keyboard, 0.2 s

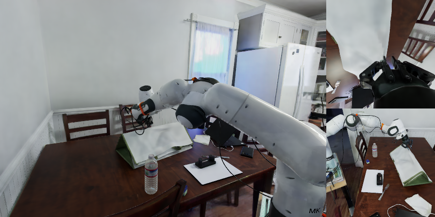R -108 372 1142, -2 83 55, -52 -48 71, 26. Camera 588, 0 21 98, 100 -2 0

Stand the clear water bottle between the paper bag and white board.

> d6 r10 s45 k3 q1 z32
